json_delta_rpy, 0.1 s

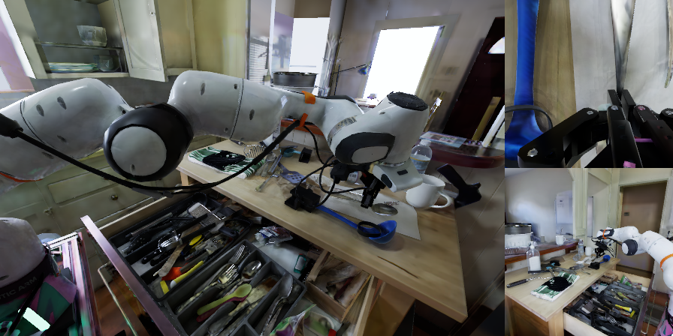R 783 -376 48, 36 12 -92, 90 22 38, 8. Camera 177 -527 415, 60 66 -45, 75 -66 3

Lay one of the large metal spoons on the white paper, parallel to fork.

{"arm": {"position": {"x": -0.3, "y": 0.0, "z": -2.9}, "grip": 0.00}}
